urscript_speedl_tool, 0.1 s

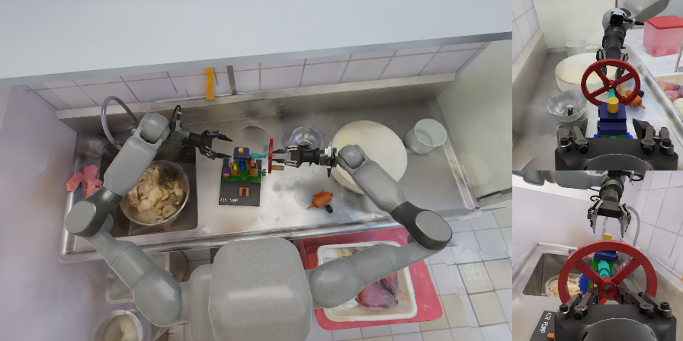R 51 994 418, -96 25 11, 6 -21 98, 28. L -117 941 429, 86 51 -2, -4 2 -100, 68. Camera 1285, -1 94 34, 100 2 0

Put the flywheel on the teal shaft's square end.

speedl(in_tool([0.005, -0.004, 0.011, 0.00, 0.00, 0.00]), a=5) # right
rq_move(255) # right
speedl(in_tool([0.000, 0.000, 0.000, 0.00, 0.00, 0.00]), a=5) # left
rq_move(60) # left
